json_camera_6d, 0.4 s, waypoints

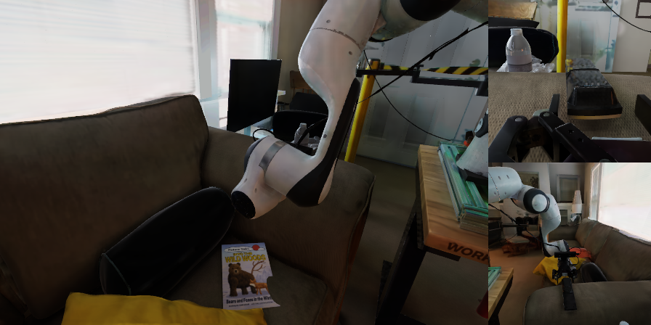R 207 1 754, 61 -27 74, 79 26 -56, 77. Camera 756, 1 -91 -41
{"arm": {"position": [0.207, 0.001, 0.754], "rotation": [0.041, -0.928, -0.369, 0.791, 0.256, -0.556], "gripper": 0.077}}

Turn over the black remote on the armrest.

{"arm": {"position": [0.208, -0.006, 0.760], "rotation": [0.053, -0.930, -0.364, 0.808, 0.254, -0.532], "gripper": 0.076}}
